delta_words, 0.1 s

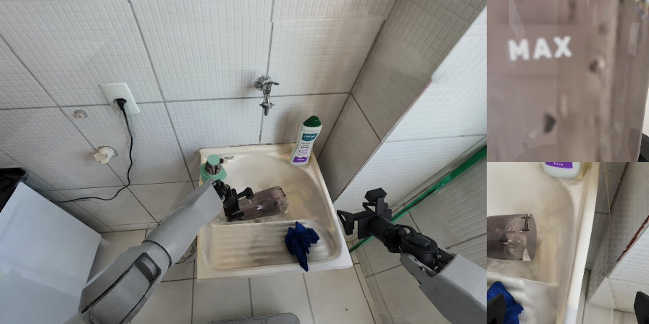R 346 634 284, -22 60 77, 96 1 27, 89. L -16 908 404, 39 92 2, 27 -9 -96, 89. Base. Head -5 55. Camera 783, 1 81 59, 100 -1 0

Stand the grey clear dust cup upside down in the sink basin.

R right 0 tipaway 0 L right 1 down 5 near 1 tipaway 0 close 1 B500500500
